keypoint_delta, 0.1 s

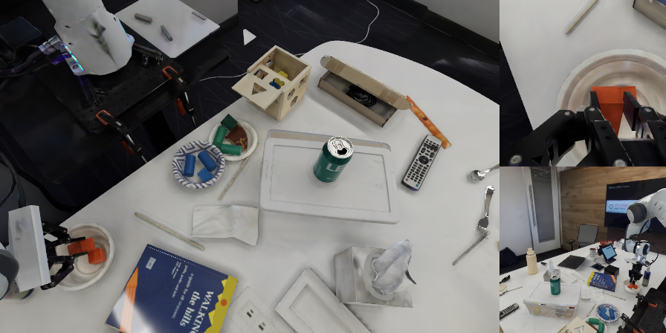R -384 640 114, 30 89 35, 31 26 -92, 29. Camera 728, 1 89 45, 100 -1 0

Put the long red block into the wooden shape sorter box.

R501476500508505479491491533
